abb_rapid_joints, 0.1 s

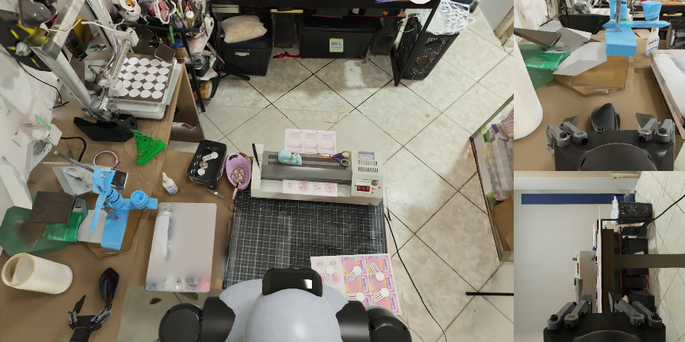R joints -130 77 23 88 111 8 -77, 70 -291 4, 99 -15 0, 0 0 -100, 24. L joints 150 -69 -83 -102 -57 -14 37, 100 589 102, 86 6 -51, 8 -100 0, 85. Camera -16 42 1273, 45 3 -89, 2 -100 -2
T_ROB_R: MoveAbsJ [-129.9,76.5,22.7,87.7,111.0,7.8,-77.5], vmax, fine, tool0;
T_ROB_R: g_MoveTo 23.5;
T_ROB_L: MoveAbsJ [149.8,-69.5,-82.6,-102.4,-56.5,-13.7,36.9], vmax, fine, tool0;
T_ROB_L: g_MoveTo 85.4;

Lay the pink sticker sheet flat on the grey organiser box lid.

T_ROB_R: MoveAbsJ [-129.9,76.5,22.7,87.7,111.0,7.7,-77.5], vmax, fine, tool0;
T_ROB_R: g_MoveTo 22.6;
T_ROB_L: g_MoveTo 86.1;
